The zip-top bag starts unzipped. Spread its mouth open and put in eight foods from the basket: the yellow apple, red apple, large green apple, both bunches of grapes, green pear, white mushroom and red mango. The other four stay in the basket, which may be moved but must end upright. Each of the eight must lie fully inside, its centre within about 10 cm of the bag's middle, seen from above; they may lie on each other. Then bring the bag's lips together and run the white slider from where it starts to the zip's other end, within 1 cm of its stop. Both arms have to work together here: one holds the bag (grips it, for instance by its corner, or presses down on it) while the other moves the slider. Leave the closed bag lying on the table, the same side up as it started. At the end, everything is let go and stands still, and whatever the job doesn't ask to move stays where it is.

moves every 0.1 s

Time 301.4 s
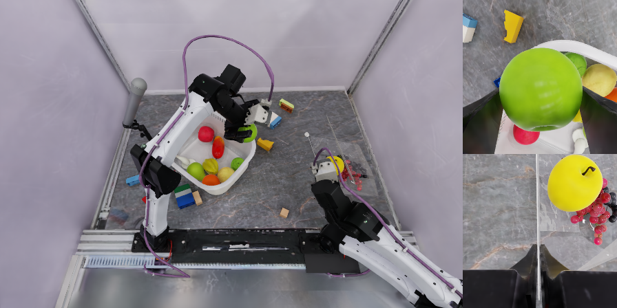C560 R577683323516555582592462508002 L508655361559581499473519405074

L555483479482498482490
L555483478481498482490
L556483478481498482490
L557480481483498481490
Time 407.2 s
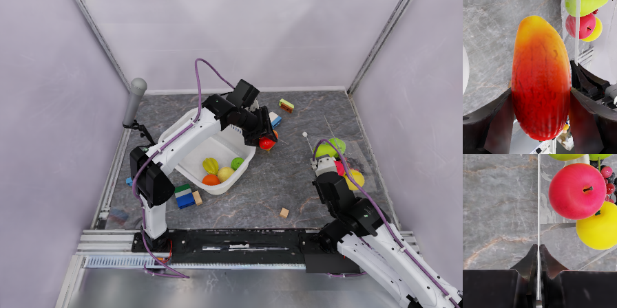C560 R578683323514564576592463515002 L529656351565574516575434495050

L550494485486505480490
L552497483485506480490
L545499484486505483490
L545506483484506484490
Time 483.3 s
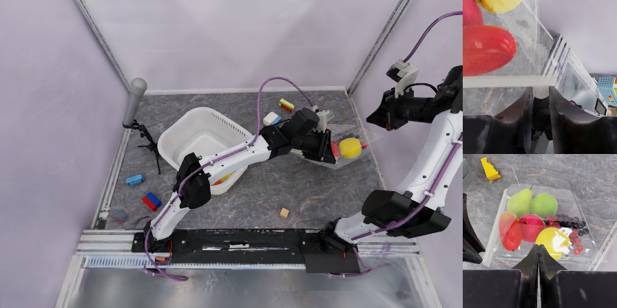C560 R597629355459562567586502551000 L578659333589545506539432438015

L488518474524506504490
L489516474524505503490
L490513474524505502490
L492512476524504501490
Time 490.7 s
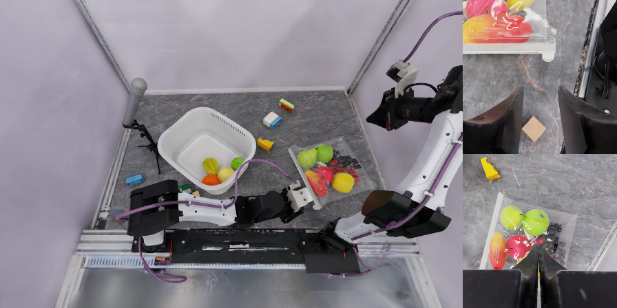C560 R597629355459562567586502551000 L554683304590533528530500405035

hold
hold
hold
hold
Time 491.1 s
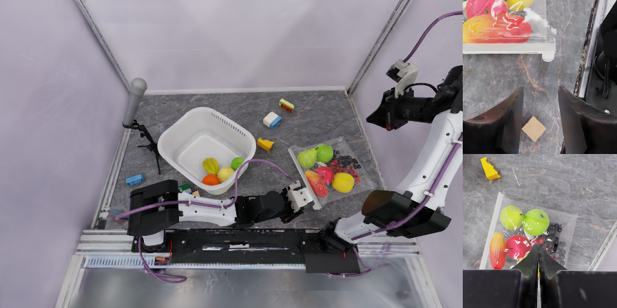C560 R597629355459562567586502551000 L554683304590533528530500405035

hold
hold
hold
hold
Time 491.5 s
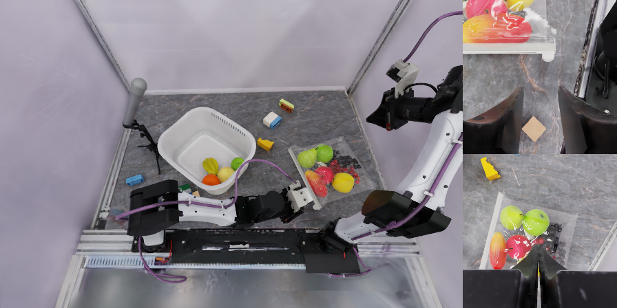C560 R597629355459562567586502551000 L554683304590533528530500405035

done
